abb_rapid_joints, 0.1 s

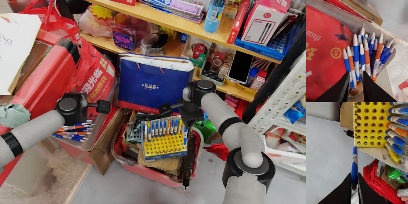R joints -66 29 -73 -54 -1 5 -84, 485 -222 107, -33 -1 -94, 93 18 -33, 8. L joints -53 32 -63 -88 -24 49 -71, 517 174 106, 9 14 -99, -99 -6 -10, 18. Camera 101 -82 970, 49 -1 -87, 1 -100 2
T_ROB_R: MoveAbsJ [-65.9,28.8,-73.4,-54.0,-0.9,5.2,-83.9], vmax, fine, tool0;
T_ROB_R: g_MoveTo 8.1;
T_ROB_L: MoveAbsJ [-53.1,32.3,-63.2,-88.3,-24.5,48.8,-71.0], vmax, fine, tool0;
T_ROB_L: g_MoveTo 18.3;

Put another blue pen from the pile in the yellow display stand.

T_ROB_R: MoveAbsJ [-65.8,29.0,-73.3,-54.1,-0.9,5.0,-83.3], vmax, fine, tool0;
T_ROB_R: g_MoveTo 2.2;
T_ROB_L: MoveAbsJ [-52.8,32.5,-63.1,-88.4,-23.9,49.0,-70.9], vmax, fine, tool0;
T_ROB_L: g_MoveTo 20.0;
